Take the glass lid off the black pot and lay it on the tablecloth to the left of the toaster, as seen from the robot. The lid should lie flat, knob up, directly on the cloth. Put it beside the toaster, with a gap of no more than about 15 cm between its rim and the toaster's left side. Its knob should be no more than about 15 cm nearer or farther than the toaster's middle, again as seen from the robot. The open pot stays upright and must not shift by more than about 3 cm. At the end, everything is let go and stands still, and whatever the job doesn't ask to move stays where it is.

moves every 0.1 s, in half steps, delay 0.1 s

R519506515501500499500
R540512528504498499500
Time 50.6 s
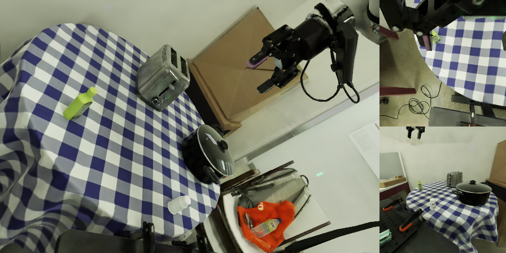C526 R572522366485594468409475468088e622445275

R575524553509498497500
R603532574511496495500
R625542589514494495500
R634546596516494493500
R637550599517492492500
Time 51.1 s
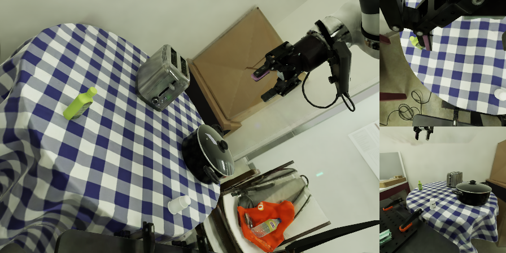C526 R586526376487596473408478467088e622445278

R637550599517492492500
R634552599517492492500
R633552600514492492500
R634554602514492492500
R634554604516492491500
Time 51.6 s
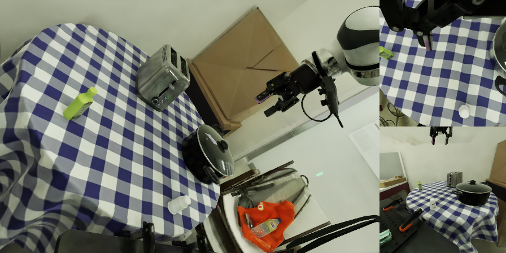C526 R612536393491598483408485463088e623445286

R633560606516492491500
R633564606516490491500
R630570603514490489500
R631576601514490489500
R618580593513492490500
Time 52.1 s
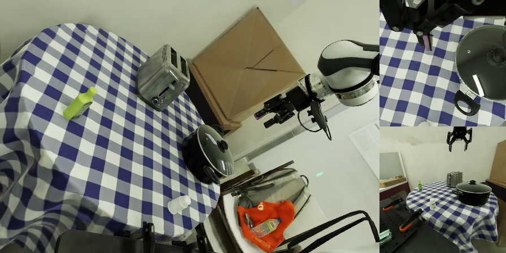C526 R636549410496600494409493460088e624448299

R605582585512492492500
R580576570509494495500
R561568558506494497500
R538550546
R526536536
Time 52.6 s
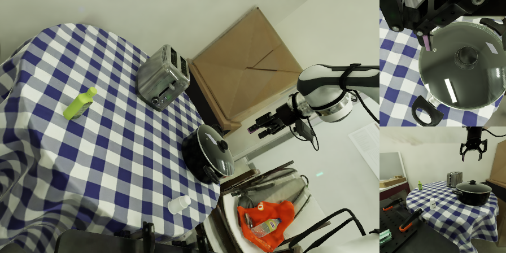C526 R653564421501600499410500457088e625453312

R515516527
R508504520
R505498517
R505496514
R504496513
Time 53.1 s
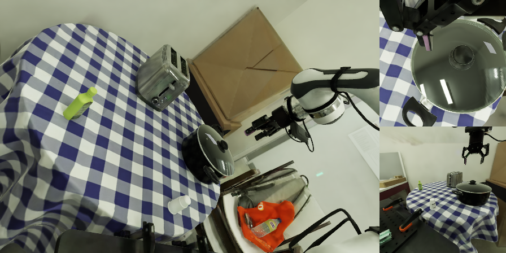C526 R655568423501600499410501457088e626456317

R505498511
R504498510
R504500507
R501502504
hold
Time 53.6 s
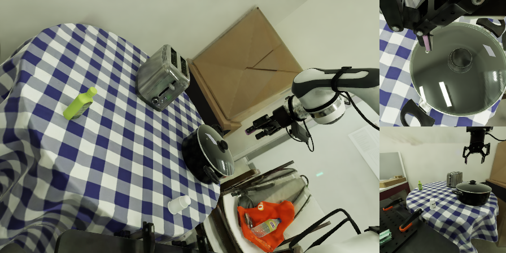C526 R655567424500600500410500456088e626456317

hold
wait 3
R498520513
R496542528
R496562537
R496574539
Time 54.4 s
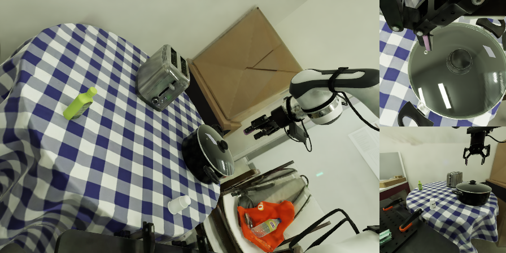C526 R655570426500600500410500456088e626457319

R496580537
R496578531
R498584524
R500588517
R500580511
